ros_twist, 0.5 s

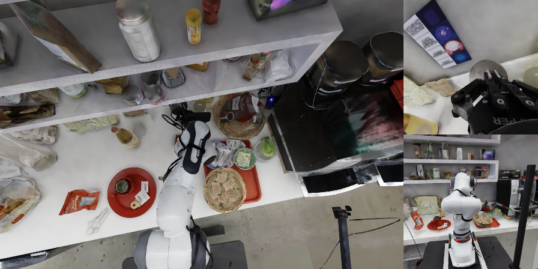R 878 -114 175, 89 28 -35, 9 -88 -46, 10. Camera 456 -149 1209, 25 -4 -97, -15 -99 1

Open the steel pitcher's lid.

twist: {linear: {x: -0.022, y: -0.020, z: 0.001}, angular: {x: 0.41, y: -0.43, z: -0.01}}
gripper: {position: 0.000}
